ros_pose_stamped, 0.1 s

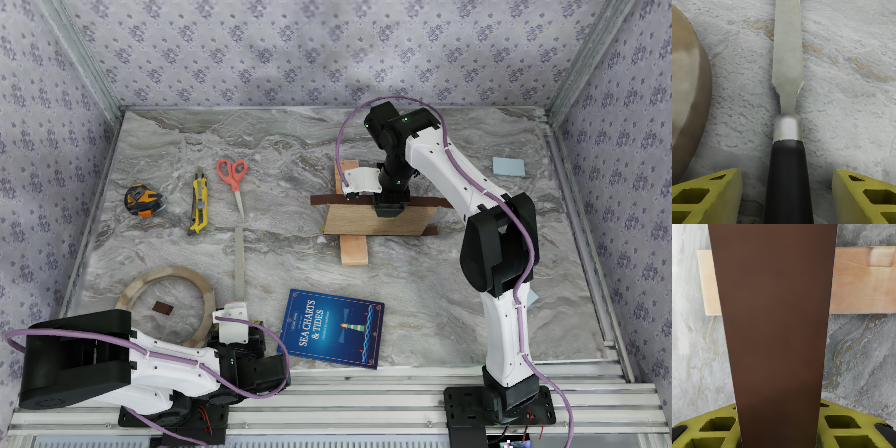R 377 -97 126, 0 13 -99, 100 5 0, 22. L 156 198 12, 78 9 -61, 12 -99 0, 44. Camera -144 3 971, 49 0 -87, 0 -100 0
right_pose: {position: {x: 0.3774, y: -0.0966, z: 0.1261}, orientation: {x: -0.688, y: -0.723, z: -0.048, w: 0.048}}
right_gripper: {position: 0.0220}
left_pose: {position: {x: 0.1557, y: 0.1980, z: 0.0124}, orientation: {x: -0.897, y: -0.051, z: -0.438, w: 0.028}}
left_gripper: {position: 0.0438}

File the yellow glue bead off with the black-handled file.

right_pose: {position: {x: 0.3767, y: -0.0973, z: 0.1231}, orientation: {x: -0.686, y: -0.725, z: -0.039, w: 0.049}}
right_gripper: {position: 0.0000}
left_gripper: {position: 0.0000}
